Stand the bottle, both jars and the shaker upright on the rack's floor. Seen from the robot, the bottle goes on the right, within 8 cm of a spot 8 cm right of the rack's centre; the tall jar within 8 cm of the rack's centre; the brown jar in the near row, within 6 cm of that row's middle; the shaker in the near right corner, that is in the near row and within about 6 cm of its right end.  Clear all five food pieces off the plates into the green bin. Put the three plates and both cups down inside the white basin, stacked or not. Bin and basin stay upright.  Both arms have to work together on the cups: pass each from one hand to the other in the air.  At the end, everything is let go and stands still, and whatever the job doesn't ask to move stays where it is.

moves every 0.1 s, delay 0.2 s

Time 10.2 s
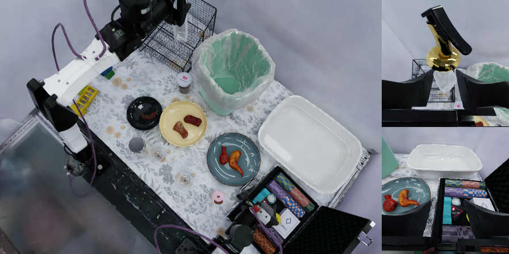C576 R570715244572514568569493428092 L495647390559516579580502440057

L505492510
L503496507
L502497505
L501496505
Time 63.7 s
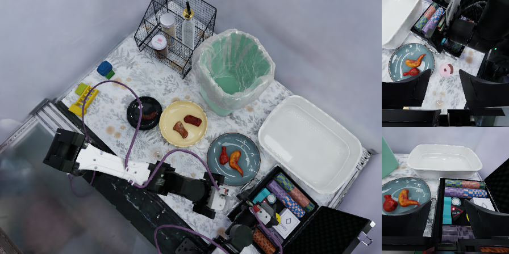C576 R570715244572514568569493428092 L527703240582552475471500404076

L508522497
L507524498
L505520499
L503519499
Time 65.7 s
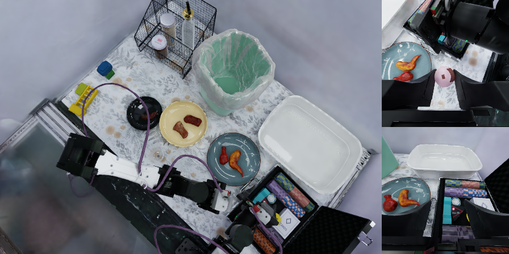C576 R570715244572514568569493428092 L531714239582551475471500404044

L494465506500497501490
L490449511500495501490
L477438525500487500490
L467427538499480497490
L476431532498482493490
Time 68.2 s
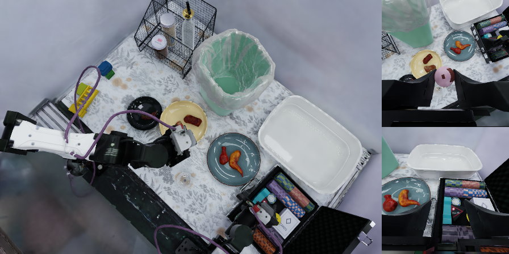C576 R570715244572514568569493428092 L498682284576556534540501408044

L484474542501485495490
L485474542501485495490
L485472549501484493490
L487470542502486493490
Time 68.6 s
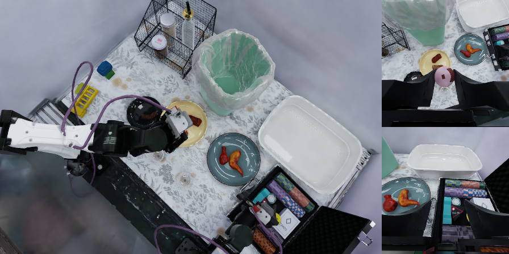C576 R570715244572514568569493428092 L495682296570557543551502414044

L488468541502486492490
L488467540502486492490
L487466548502484492490
L489466542502486492490
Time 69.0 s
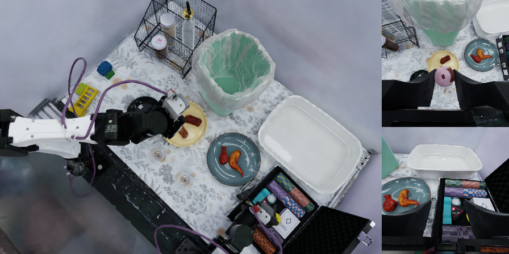C576 R570715244572514568569493428092 L492682308563558552562503421044

L489467541503487492490
L489471540503488494490
L488473548503487494490
L490473541503489494490
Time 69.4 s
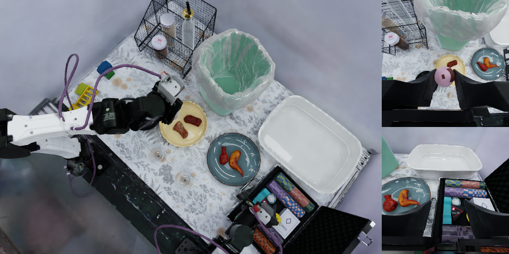C576 R570715244572514568569493428092 L488680319558556559571502429044

L491475540503491495490
L493476538503495495490
L492475545503495495490
L493475538503496495490
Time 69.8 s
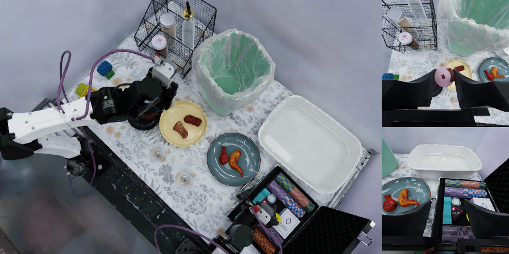C576 R570715244572514568569493428092 L484679331551556565578501438044

L495474539504498495490
L497473538505501494490
L496472545505502494490
L497472538506501494490
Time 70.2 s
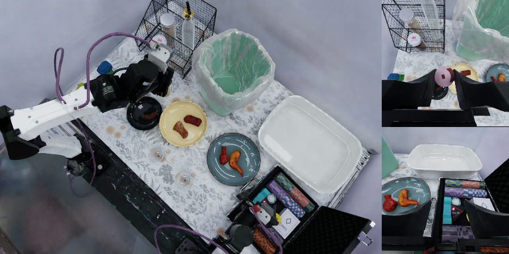C576 R570715244572514568569493428092 L480680342547558567581501442044

L503471539506502493490
L510471539507503493490
L513470544507503493490
L516471551507502493490
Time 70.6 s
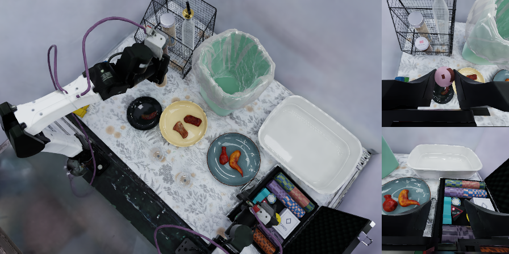C576 R570715244572514568569493428092 L478680353546559566582501443044

L519471548507502493490
L522470542508503493490
L518469529508503493490
L516469524508502493490
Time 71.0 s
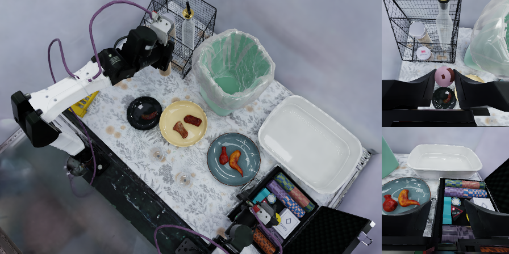C576 R570715244572514568569493428092 L481682367546559566582500443044

L514468523508501493490
L514467525508501493490
L512469524507500494490
L509470521507500494490
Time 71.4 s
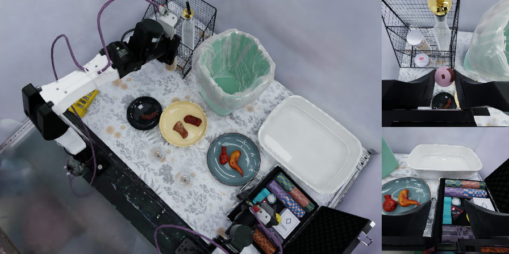C576 R570715244572514568569493428092 L486682371547558566581500442044

L507470519507500494490
L506471517507500495490
L506471518507500495490
L506471518507500495490
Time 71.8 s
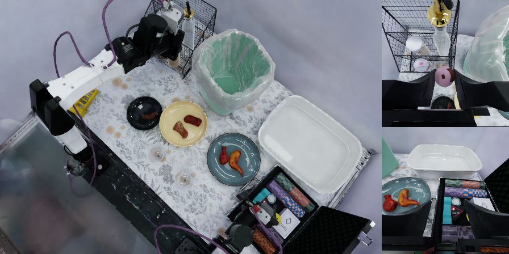C576 R570715244572514568569493428092 L488682374548558566581500442044

L504471515506500495490
L502472513506500495490
L500471511506500495490
L499472509506500496490
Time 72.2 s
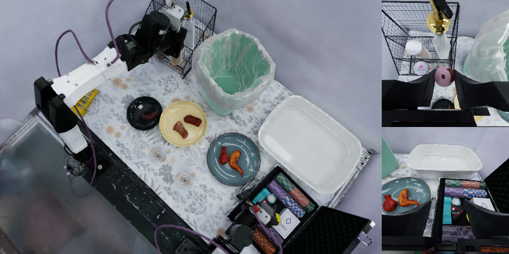C576 R570715244572514568569493428092 L490682376548557567581500442044

L499472509506500496490
L499472509506500496490
L499474508505500496490
L499483505504500497490
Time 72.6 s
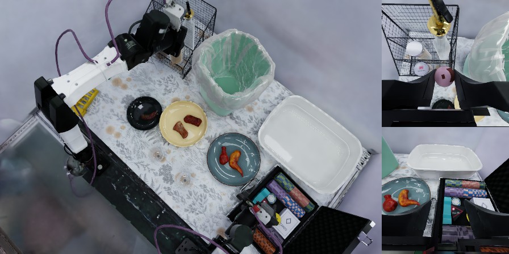C576 R570715244572514568569493428092 L490679378549555568581500442044

L500491501
L501495499
L501496498
L501496498
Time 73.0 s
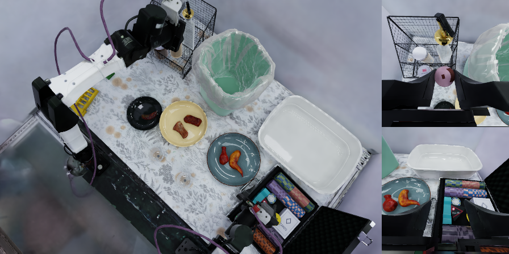C576 R570715244572514568569493428092 L489676379549553569582500442044

L501496498
L501496498
L500497498
L500498498
L499498498
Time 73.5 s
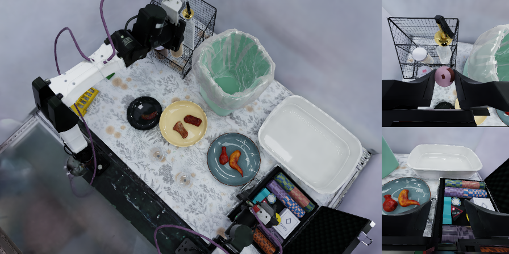C576 R570715244572514568569493428092 L490675380550552570581500442044

L499499498
L499499498
hold
hold
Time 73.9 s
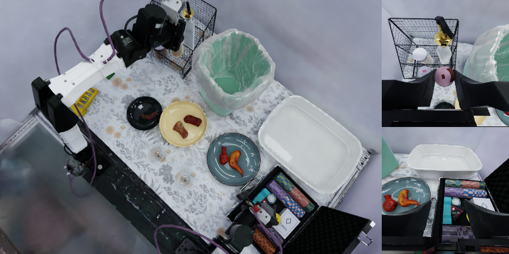C576 R570715244572514568569493428092 L490675379550552570581500442044

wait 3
L501504500
L502507501
L502514502
L502519503
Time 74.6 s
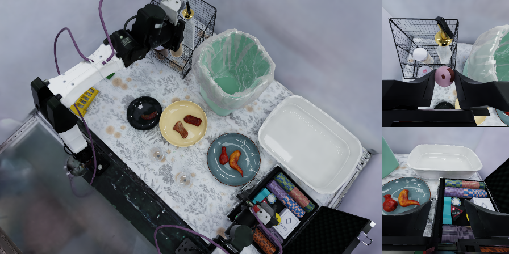C576 R570715244572514568569493428092 L490675379550552570581500442044

L504522504
L505521505
L507520507
L508523509
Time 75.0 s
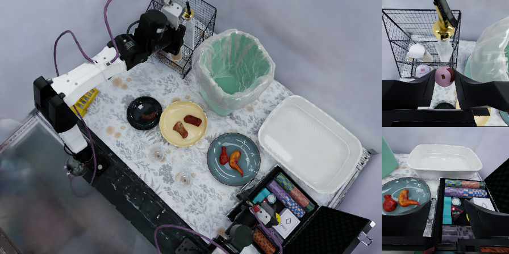C576 R570715244572514568569493428092 L489682379549554569582500442044

L507533508
L506540507
L505537506
L506534506
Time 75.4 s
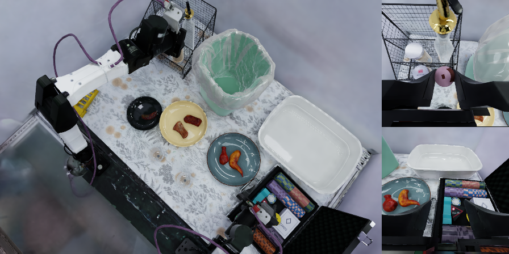C576 R570715244572514568569493428092 L490688380550551570582500442044

L507530507
L507532506
L505535505
L505535505498500502490
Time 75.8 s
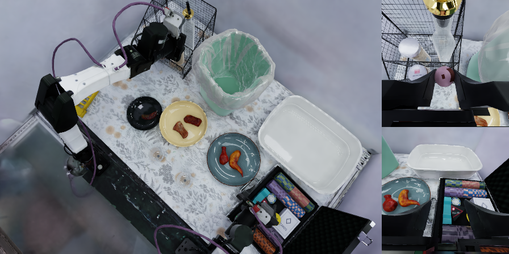C576 R570715244572514568569493428092 L490693380551549571582499442044

L504532505498500502490
L505530505498500502490
L504528504498500502490
L504528503498500502490
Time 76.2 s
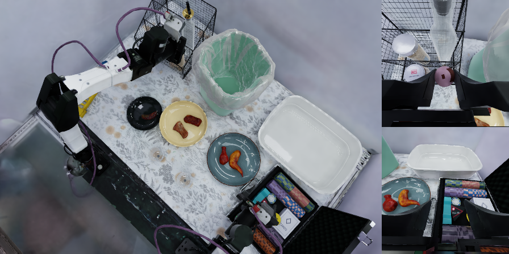C576 R570715244572514568569493428092 L490697380551549571582499442044

L503530503497500503490
L503529503497500503490
L503527503497500503490
L503525502497500503490
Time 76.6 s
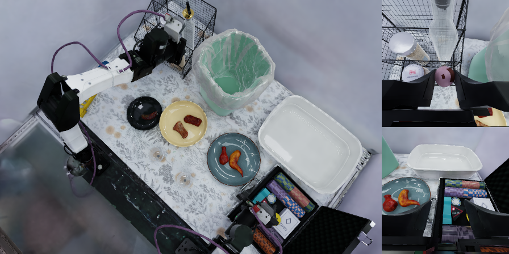C576 R570715244572514568569493428092 L491698381551549571582499442044

L503524502497500503490
L503524503497500503490
L502524503497500503490
L502522502497500503490
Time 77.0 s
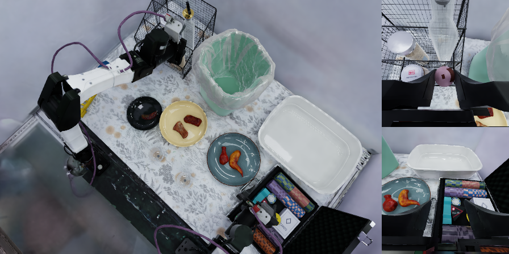C576 R570715244572514568569493428092 L491699381551549571582499442044

L501513500
L501502500
hold
hold
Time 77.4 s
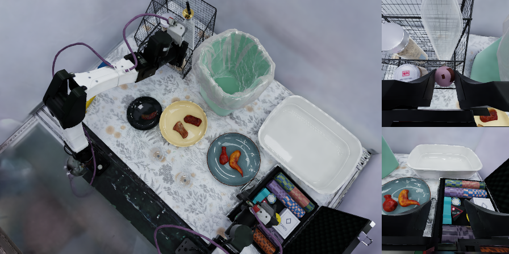C576 R570715244572514568569493428092 L491705381550552570582500442044

L500500499500500500515
L500500499500500500515
L500500500500500500513
L498501499
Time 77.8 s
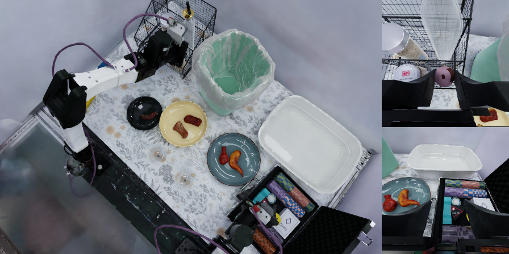C576 R570715244572514568569493428092 L492704382550551570582499442057

L498502499
L499502498
L499502498
L496496495
L493490493
L486478483
L479465474
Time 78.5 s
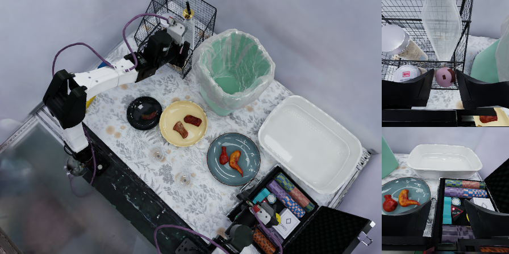C576 R570715244572514568569493428092 L492704382550551570582499442058

L474460464499502502500
L473462459498504502500
L476476460497505504500
L475501458494509508508
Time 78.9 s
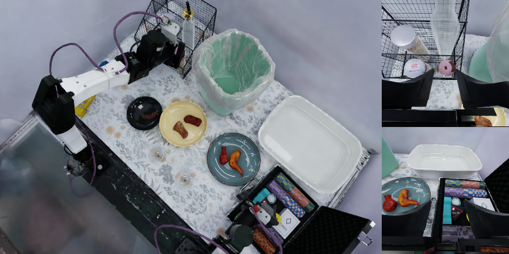C576 R570715244572514568569493428092 L486693375551550570581499442058

L475519456491512512508
L475528453490515514506
L475526452490516514507
L475521452491517513507
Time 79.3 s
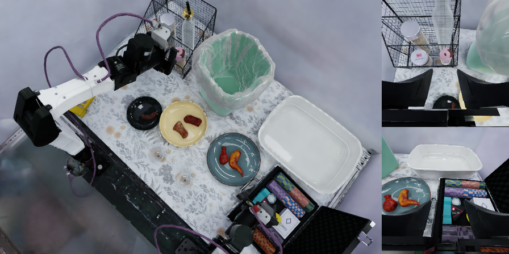C576 R570715244572514568569493428092 L479694365552557564577501436065

L475519452492517512505
L475519452492518512506
L474522451492518512506
L475522451491518512505
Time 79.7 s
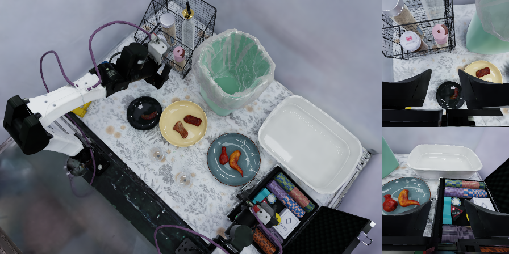C576 R570715244572514568569493428092 L472699353553566552568503427073

L475523450491518513507
L474523450491518513506
L474523450491518512500
L472524450490518513506
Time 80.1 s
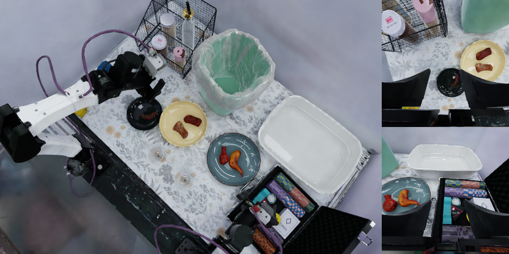C576 R570715244572514568569493428092 L466704342553575540557504418083

L473524451490518512506
L475523454491517512505
L479520461492514510500
L485521470493511508500
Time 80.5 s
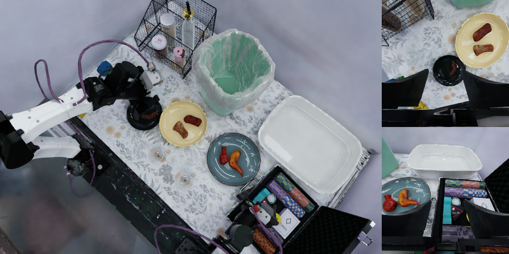C576 R570715244572514568569493428092 L459710330550582528544503410089

L491521478495508506500
L493523482495507505500
L496520484496506504500
L499517488497505502500
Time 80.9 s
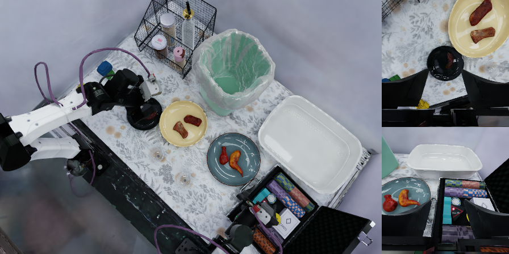C576 R570715244572514568569493428092 L456715325547586521538502407089

L501515490498505501500
L501516491497505502500
L501516491497505502500
L501516491497504502500
